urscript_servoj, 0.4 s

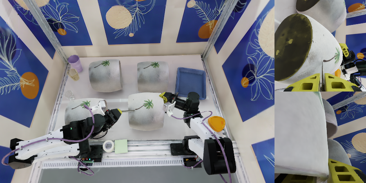R joints 3 60 17 31 -58 -75, 264 -150 203, 48 87 -11, 41 -11 91, 10. L joints -72 40 41 -29 -26 -86, 150 78 261, 66 -62 -43, 12 -48 87, 4. Camera -153 -22 988, 50 1 -86, -2 -100 -2
servoj([0.0478, 1.0475, 0.2979, 0.5493, -1.0059, -1.3067]) # right
rq_move(227) # right
servoj([-1.2624, 0.6934, 0.7174, -0.5106, -0.4553, -1.5084]) # left
rq_move(245) # left

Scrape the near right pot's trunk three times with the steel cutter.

servoj([0.0473, 1.0475, 0.2979, 0.5487, -1.0055, -1.3056]) # right
rq_move(237) # right
servoj([-1.2480, 0.9130, 0.8882, -0.4104, -0.4323, -1.5060]) # left
rq_move(255) # left
